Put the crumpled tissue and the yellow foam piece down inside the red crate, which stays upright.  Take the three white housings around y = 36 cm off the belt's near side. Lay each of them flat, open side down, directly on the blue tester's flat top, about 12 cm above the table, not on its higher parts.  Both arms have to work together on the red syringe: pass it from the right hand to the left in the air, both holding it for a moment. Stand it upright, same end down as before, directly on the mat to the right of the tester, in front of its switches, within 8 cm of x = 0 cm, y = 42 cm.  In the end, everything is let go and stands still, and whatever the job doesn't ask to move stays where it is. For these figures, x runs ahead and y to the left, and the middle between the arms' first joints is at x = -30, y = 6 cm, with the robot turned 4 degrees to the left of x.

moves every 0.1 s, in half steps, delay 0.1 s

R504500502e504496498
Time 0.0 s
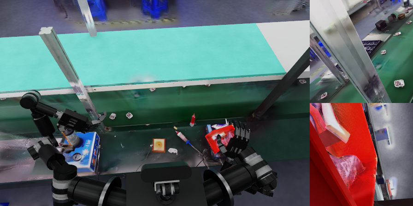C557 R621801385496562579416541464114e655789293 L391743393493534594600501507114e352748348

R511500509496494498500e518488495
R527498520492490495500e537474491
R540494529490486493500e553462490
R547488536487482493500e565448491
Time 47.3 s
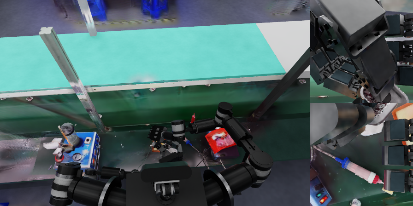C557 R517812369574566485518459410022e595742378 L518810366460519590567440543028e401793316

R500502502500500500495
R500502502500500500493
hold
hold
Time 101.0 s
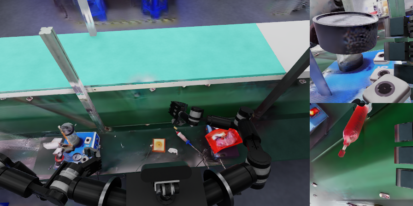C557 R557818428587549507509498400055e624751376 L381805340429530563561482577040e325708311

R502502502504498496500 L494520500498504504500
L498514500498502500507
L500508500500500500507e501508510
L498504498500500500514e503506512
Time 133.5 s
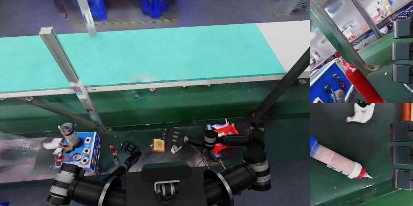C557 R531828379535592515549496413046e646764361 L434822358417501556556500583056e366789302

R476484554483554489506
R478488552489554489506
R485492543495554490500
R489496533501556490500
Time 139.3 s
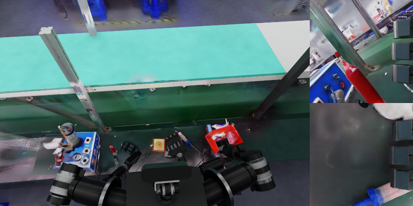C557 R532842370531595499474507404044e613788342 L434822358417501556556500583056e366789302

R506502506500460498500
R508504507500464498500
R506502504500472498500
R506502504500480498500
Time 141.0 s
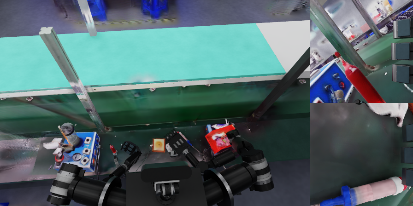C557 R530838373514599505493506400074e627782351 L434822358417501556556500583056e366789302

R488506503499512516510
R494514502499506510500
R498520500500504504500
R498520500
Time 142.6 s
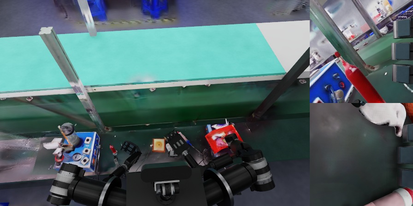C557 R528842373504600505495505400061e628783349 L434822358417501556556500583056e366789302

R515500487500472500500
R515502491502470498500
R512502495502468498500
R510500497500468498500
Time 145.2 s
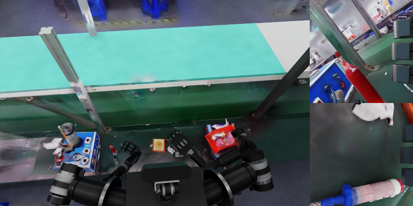C557 R532834370507600506501506400063e633779351 L434822358417501556556500583056e366789302

R471498490498560502500
R471496490498560502500
R473494490498556502500
R473494492498552502500
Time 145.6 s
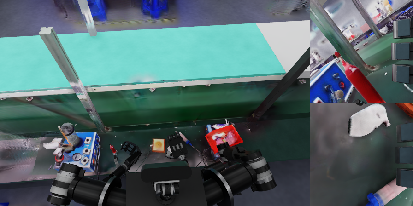C557 R527834368509600501455505411058e607792333 L434822358417501556556500583056e366789302

R478494494500540500500
R484496495500528500500
R492498497500514502500
R496498498
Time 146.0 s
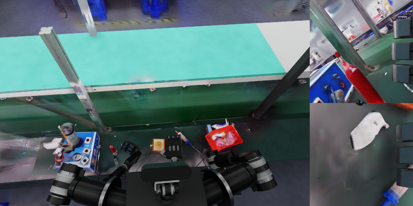C557 R524834368509600500437506422058e592793323 L434822358417501556556500583056e366789302

hold
hold
R510504497498500504500
R521508494498498506500
R530518498
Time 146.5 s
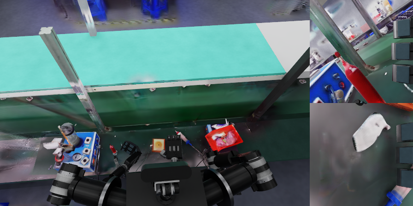C557 R525834367507600499437503423058e593793322 L434822358417501556556500583056e366789302

R536524503500502500500
R530528506500504496500
R519532508500504494500
R510526505500502496493
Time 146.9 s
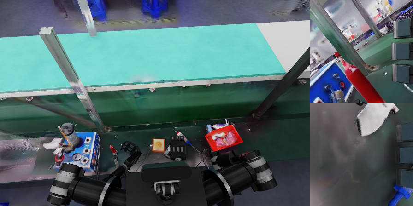C557 R531839368507600499435504424058e597794323 L434822358417501556556500583056e366789302

R502520504500502498493
R500512504
R500506502
hold
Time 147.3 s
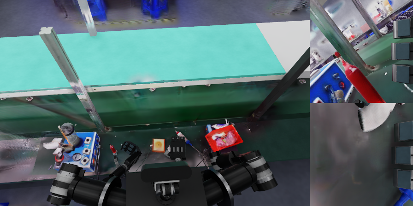C557 R532842369509600499434505425050e597794322 L434822358417501556556500583056e366789302

hold
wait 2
R498502502500500500493
R498504502500498500493
R500504504500498500491
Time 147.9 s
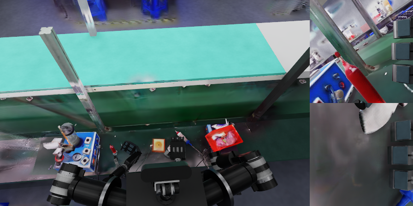C557 R531842369508600499435505424043e597794322 L434822358417501556556500583056e366789302

R500504506500500502488
R500504504
R500502502
hold
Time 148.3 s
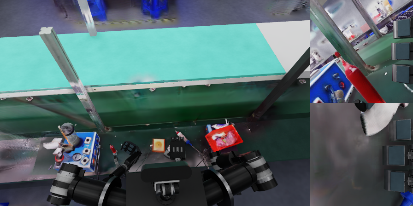C557 R531843369507600499435504424031e597794322 L434822358417501556556500583056e366789302

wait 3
R502494500
R502488502
R500470502
R500452500
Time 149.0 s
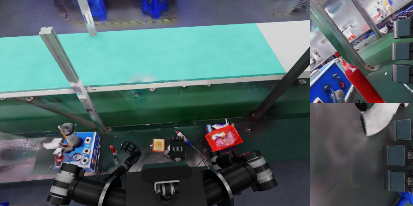C557 R531842369508600499435504424031e597794323 L434822358417501556556500583056e366789302

R500454500
R500460500
R500478500
R498494502
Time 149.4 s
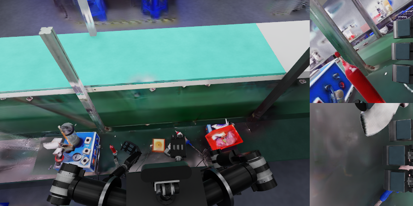C557 R531833369508600498435504424031e598794325 L434822358417501556556500583056e366789302

hold
hold
hold
R518494501506502494500
R536490501515504489500
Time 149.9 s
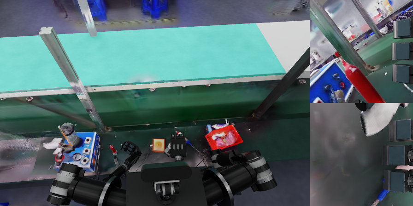C557 R532832370509600500435505424031e598794325 L434822358417501556556500583056e366789302

R562480503524508480500
R582472502528510474500
R594464501528510476500
R598460500528510476500
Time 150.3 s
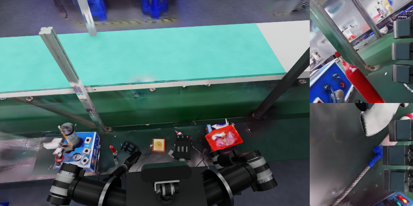C557 R549827370527595517433531432031e603794325 L434822358417501556556500583056e366789302

R600456500522510480500
R600456498517510483500
R600458502511508489500
R602460504505508490500
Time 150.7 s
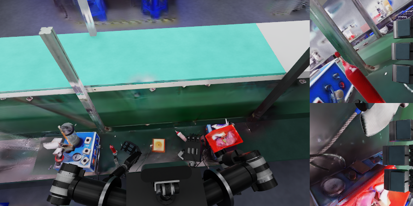C557 R567818370540588527434547441031e613794327 L434822358417501556556500583056e366789302

R606468508501508492500
R606474510498506496500
R603480514494506498500
R599486518492506497500e594470509
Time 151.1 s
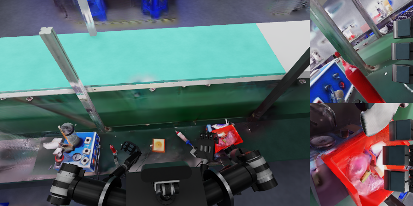C557 R589812372545586524434550445031e629791332 L434822358417501556556500583056e366789302

R589492519492504497500e590468503
R581496516490502497500
R571498515492502499500
R565498515492502499500
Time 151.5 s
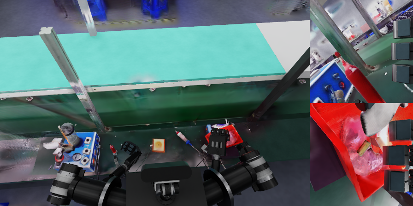C557 R608810375546587517432547443031e647783335 L434822358417501556556500583056e366789302

R557502514492502499500
R551504514494502500500e548468504
R541510511e538476497
R535516509498502500500
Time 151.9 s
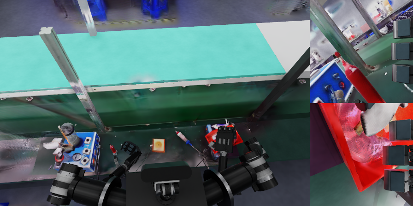C557 R618811378545588513431544442031e656777338 L434822358417501556556500583056e366789302

R524516506
R514514505
R508508503498500498506
R504504500498500498506
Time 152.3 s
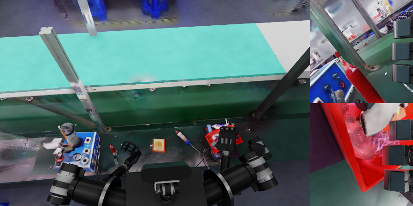C557 R622814379546588512431544442036e658775338 L434822358417501556556500583056e366789302

R500502500500500500509
R498502500500500500510
R498500498500500500508e505504488
R498500498500500500506e505502486
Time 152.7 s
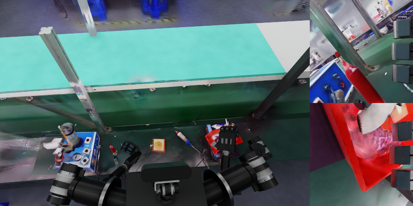C557 R622815379546588511431544442050e659775337 L434822358417501556556500583056e366789302

R498500498
R496494500
R490488497
R486484495
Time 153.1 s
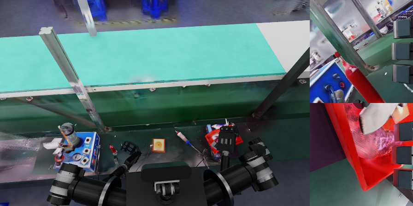C557 R622813379547588511432544442050e659775336 L434822358417501556556500583056e366789302

R486484495
R490486497
R494494500
hold
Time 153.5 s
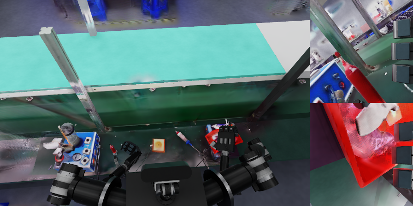C557 R620811378547588511432544442050e658776336 L434822358417501556556500583056e366789302

hold
hold
R490492501506498500500
R478486502510494501500
R461476509518490501500
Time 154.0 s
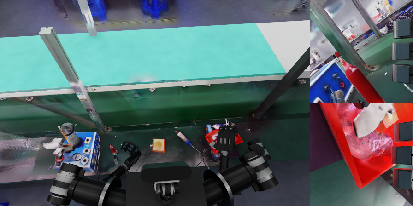C557 R618810378546588514432545442050e657777336 L434822358417501556556500583056e366789302

R451466514524486502500
R441460515526482504500
R435458515524480504500
R437462511516482503507
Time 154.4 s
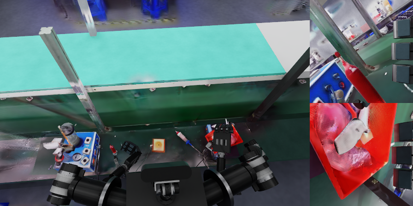C557 R607803381542584533438554443050e654780335 L434822358417501556556500583056e366789302

R441468506510486503507
R454476502506492502500
R466484499502494502500
R484492499
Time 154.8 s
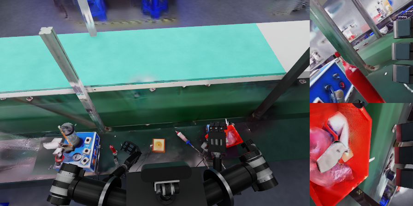C557 R597797382538582542442557442056e650781336 L434822358417501556556500583056e366789302

R496498500
Re493500508
Re493500508
hold
